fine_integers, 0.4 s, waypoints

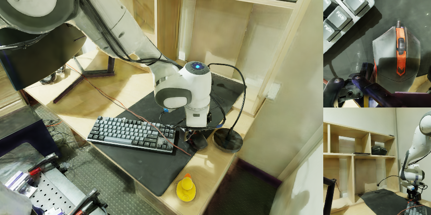R 603 -289 22, 15 -5 -99, 94 -31 16, 88. Camera 96 -467 630, 62 43 -66, 58 -82 1
60336,-28865,2168,24427,17631,1411,8800

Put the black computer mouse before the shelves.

60091,-28779,2336,24463,17639,1415,4806
